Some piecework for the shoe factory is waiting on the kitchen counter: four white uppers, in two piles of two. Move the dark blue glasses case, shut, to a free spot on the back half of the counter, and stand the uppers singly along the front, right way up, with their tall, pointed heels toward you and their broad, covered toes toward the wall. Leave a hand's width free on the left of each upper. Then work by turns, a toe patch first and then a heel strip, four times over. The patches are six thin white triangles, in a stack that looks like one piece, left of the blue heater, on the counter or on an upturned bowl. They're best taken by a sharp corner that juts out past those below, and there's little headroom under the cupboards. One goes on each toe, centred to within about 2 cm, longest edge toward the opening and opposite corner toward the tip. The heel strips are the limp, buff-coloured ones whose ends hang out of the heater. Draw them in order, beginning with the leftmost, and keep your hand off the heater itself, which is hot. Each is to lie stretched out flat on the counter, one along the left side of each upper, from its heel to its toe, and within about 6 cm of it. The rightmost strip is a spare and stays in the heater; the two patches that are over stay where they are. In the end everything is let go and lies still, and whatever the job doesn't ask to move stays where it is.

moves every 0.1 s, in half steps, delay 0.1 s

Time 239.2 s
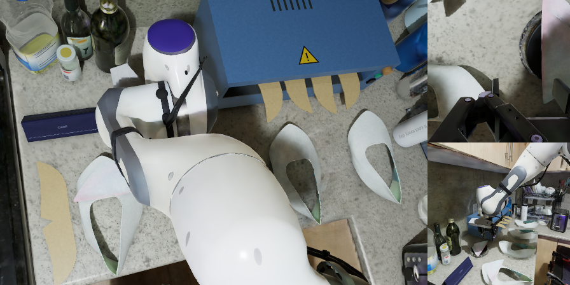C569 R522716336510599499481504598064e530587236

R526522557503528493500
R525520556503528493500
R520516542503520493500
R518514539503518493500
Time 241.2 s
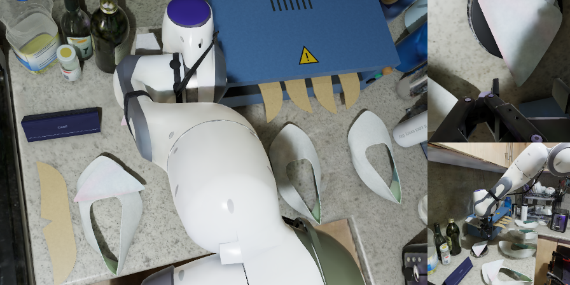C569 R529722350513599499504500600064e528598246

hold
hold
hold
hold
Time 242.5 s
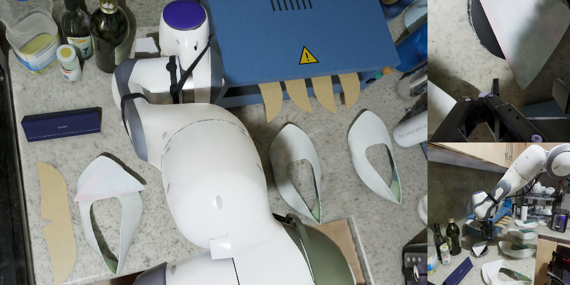C569 R530728348515599497505502600064e526601248

R504546512
R498528514505500504500
R494514516505502507500
R492506516505502507500
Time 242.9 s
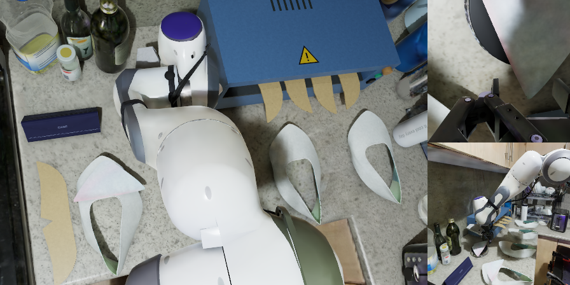C569 R532733348517599497504502600064e526604249

R492504516505502507500
R492506513505502507500
R494508512505502507500
R494508509503500505460
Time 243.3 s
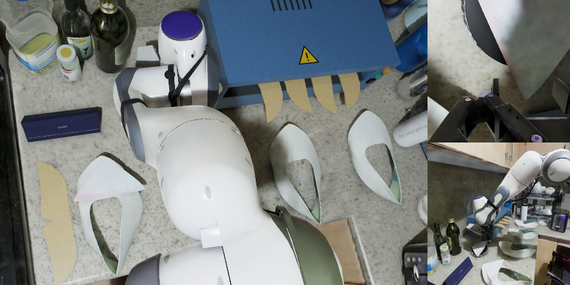C569 R531733349516599498505501600064e526604250

R495506506502500503460
R495504503501498502460
R497502502501498502460
R498500501500498500460
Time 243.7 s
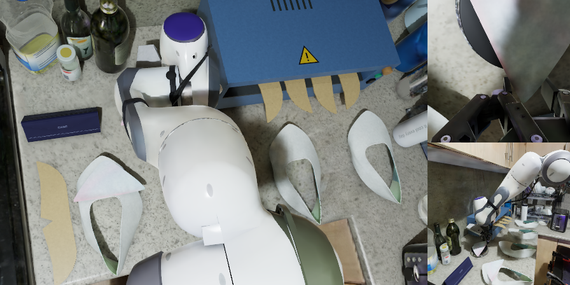C569 R531733350514599499506500600037e526605250

R500500500498498501463
R500500500498498501463
R502500499498498501463
hold
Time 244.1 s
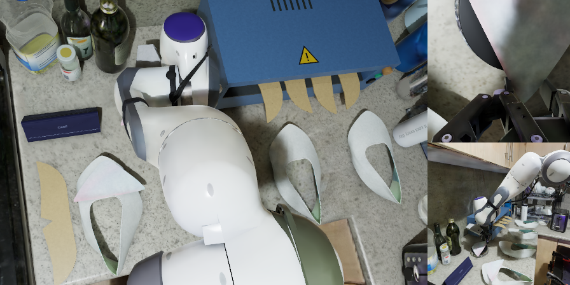C569 R530734350514599500505500600037e526605250

hold
hold
hold
R499472498
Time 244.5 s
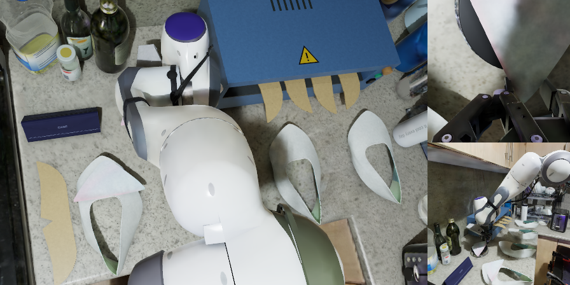C569 R531734350514599500504500600037e526604250

R499444498
R499418496
R501398492
R505414487
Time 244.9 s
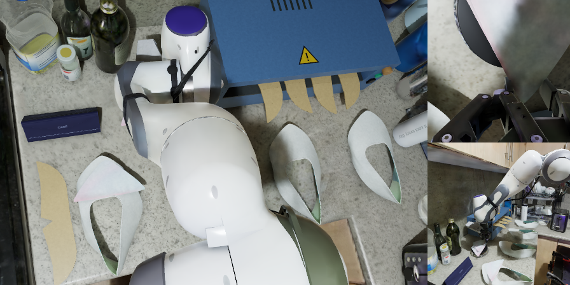C569 R530727352513599500505500600037e527603249

R506440484
R506470481
R508488480498500494490
R509494479498500494490
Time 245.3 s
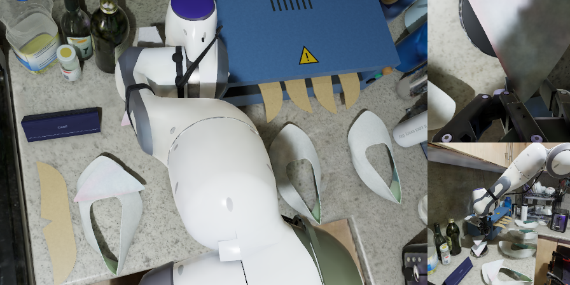C569 R529721352511599500505499600037e528599247

R510492480498500494490
R508492484
R506490488
R506490491
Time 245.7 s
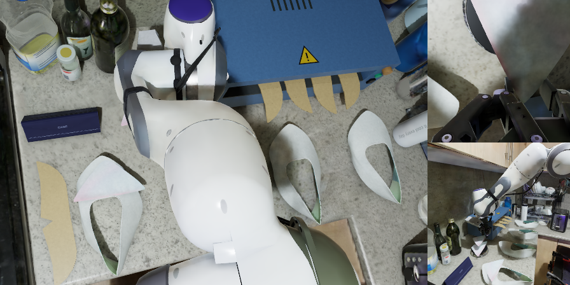C569 R530721351513599499504500600037e527599246

R504490495
R503494498
hold
hold
